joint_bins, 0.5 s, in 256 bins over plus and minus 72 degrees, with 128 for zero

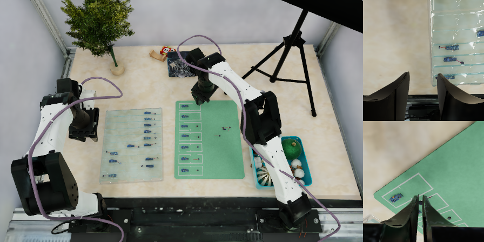R joints 32 143 133 -68 11 70, 443 -34 44, 24 -5 -97, -62 -77 -12, 5. L joints 11 82 63 -56 3 10, 258 352 112, 24 -1 -97, -1 -100 1, 40. Camera -155 16 959, 49 2 -87, 0 -100 -2

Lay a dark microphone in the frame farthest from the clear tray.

128 128 123 132 128 128 0 128 128 128 128 128 128 116
